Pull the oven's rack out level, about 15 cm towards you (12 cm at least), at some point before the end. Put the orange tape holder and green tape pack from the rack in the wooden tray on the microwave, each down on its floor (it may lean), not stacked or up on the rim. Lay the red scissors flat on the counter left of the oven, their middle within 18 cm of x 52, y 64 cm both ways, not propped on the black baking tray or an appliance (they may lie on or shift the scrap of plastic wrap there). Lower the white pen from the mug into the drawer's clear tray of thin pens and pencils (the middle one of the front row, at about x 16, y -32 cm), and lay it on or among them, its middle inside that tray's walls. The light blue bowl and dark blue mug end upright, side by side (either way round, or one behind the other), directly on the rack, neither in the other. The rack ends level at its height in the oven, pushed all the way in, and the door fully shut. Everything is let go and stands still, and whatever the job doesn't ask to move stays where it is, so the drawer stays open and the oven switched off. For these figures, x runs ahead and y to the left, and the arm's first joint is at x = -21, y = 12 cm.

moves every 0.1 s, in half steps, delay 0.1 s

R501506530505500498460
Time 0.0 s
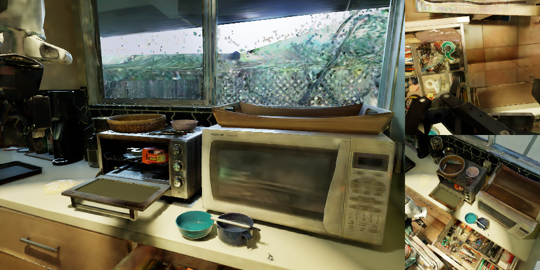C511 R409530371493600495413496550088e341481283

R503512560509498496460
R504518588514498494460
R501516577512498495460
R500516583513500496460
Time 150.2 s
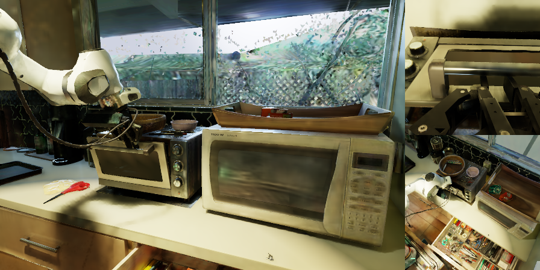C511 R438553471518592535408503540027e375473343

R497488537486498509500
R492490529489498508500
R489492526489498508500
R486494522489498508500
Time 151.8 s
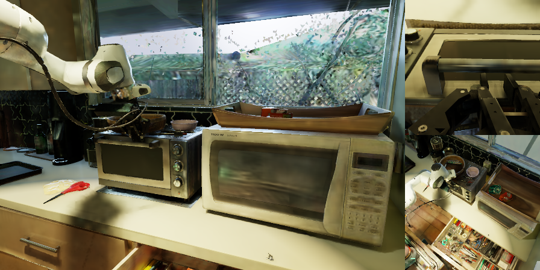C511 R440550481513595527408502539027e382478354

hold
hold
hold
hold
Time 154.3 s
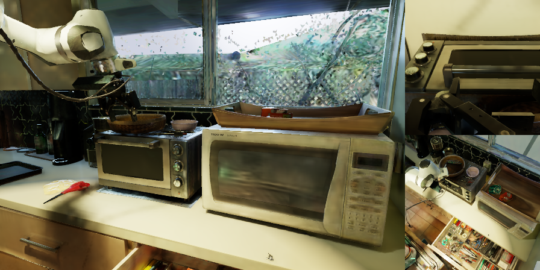C511 R433530465514596525409503541089e372471339

R492504480501494503500
R492502480501494503500
R493500483
R496500487
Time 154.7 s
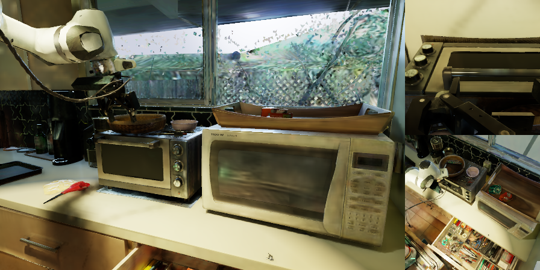C511 R433530463513596525408502539089e371471338

R496500494
hold
R502500505
R503502508
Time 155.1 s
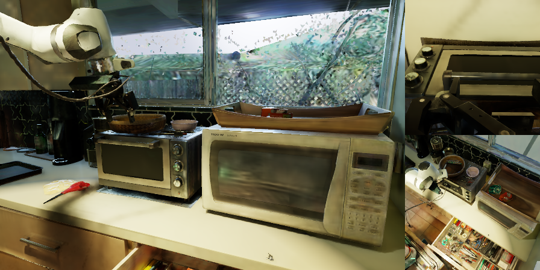C511 R432530461512596526408501538089e370470337

R503500508
R503500508
R503500508
R503500508
R503500508
R504502506
R502502505
R502502505
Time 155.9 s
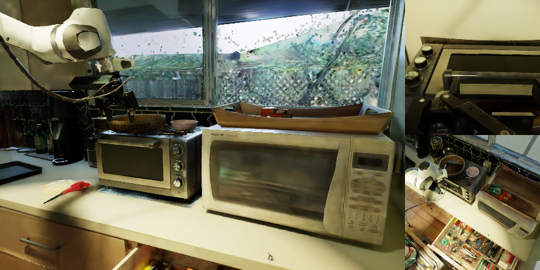C511 R432530462512596526408501538089e370470337

R502502505
R501500503
hold
hold
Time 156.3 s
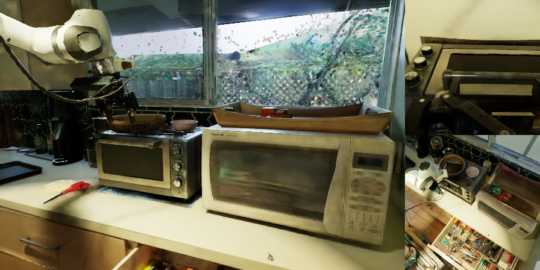C511 R432530462512596526408501538089e370470337

hold
hold
hold
hold
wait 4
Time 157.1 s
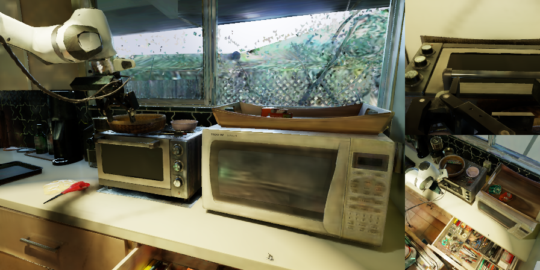C511 R432530462512596526408501538089e370470337

hold
hold
hold
hold
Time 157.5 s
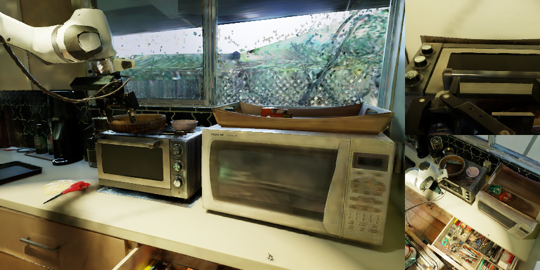C511 R432530462512596526408501538089e370471337

done
